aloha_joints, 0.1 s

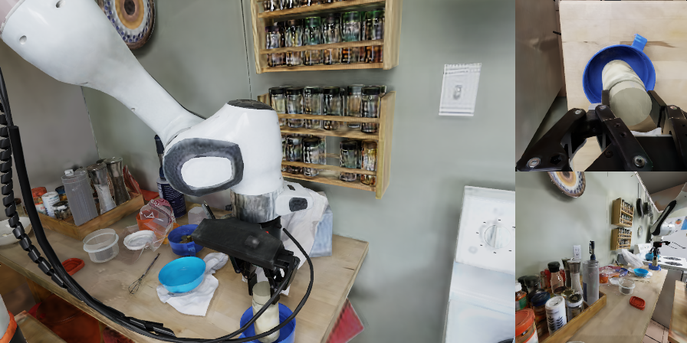R joints -27 0 -17 -144 2 144 -46, 332 -322 122, -1 1 -100, 0 100 1, 44. Camera -64 -601 547, 77 53 -36, 54 -84 -8
[-0.470, 0.002, -0.300, -2.506, 0.027, 2.508, -0.801, 0.50]

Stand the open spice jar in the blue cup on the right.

[-0.468, 0.043, -0.296, -2.512, 0.045, 2.559, -0.814, 0.04]
